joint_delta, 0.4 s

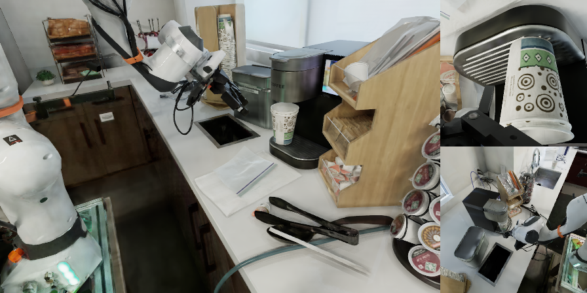R joints 26 1 -7 -131 -65 146 100, 593 132 164, 58 -34 -74, 50 87 -1, 88. Camera 194 -549 479, 34 80 -49, 90 -43 -8

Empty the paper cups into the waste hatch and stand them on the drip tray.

R500499505500501494508500
